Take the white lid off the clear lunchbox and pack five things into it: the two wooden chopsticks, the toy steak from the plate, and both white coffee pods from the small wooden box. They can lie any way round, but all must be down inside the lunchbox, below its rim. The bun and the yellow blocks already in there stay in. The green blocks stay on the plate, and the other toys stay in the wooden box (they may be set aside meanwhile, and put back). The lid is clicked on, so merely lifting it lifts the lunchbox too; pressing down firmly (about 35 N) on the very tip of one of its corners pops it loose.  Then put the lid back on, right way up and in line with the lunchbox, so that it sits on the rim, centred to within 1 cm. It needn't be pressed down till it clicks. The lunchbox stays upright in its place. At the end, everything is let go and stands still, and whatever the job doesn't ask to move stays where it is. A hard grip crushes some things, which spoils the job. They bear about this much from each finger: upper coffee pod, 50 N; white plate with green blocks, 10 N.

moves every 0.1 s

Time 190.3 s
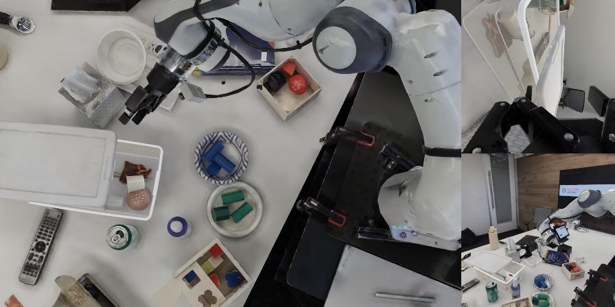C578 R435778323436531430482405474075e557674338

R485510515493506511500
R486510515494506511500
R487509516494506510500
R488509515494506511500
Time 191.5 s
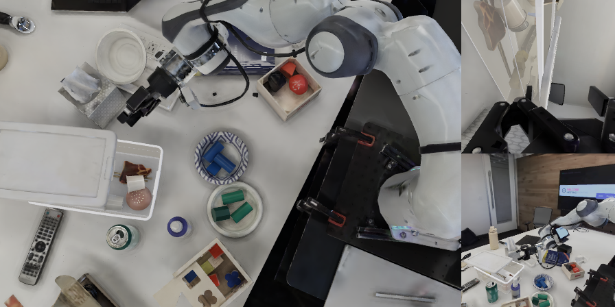C578 R431782325431516429494402484075e557688339

R497504509499504502500
R498503504
R499501501
hold
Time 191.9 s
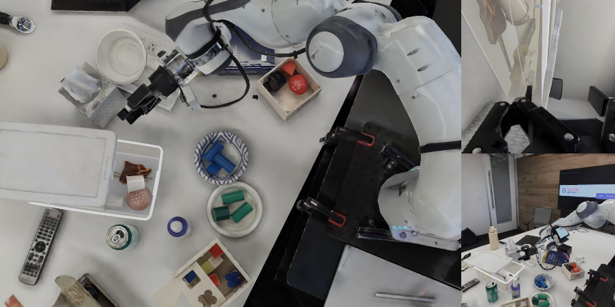C578 R431783327429514431495401485075e557690340

hold
hold
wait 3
R497501495
R493501490
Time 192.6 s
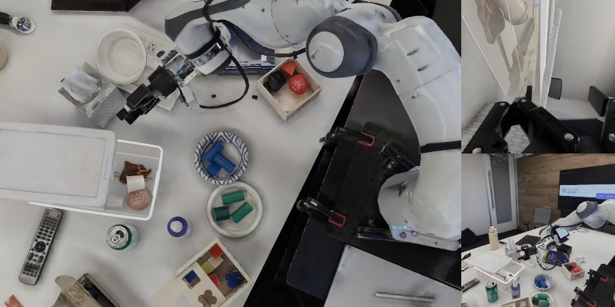C578 R430782326429513431496401485075e557690340

R490501486
R488502485
R488502486
R491503491
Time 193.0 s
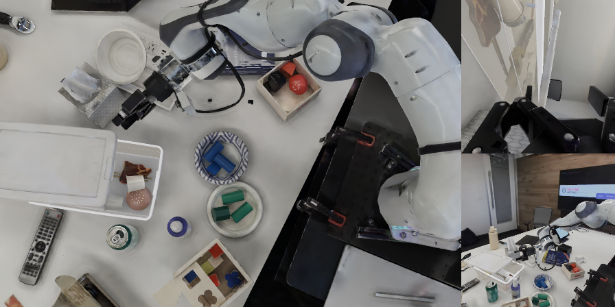C578 R428782322429513431496401485075e556690338

R493503493
R493503495
R492503494
R491503493
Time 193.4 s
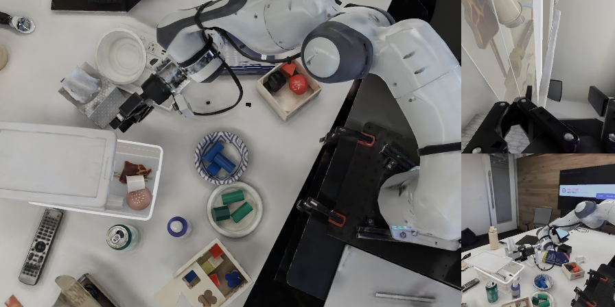C578 R426782320429514431496401485075e555690338

R492503494
R493504496
R495504499
R496504500
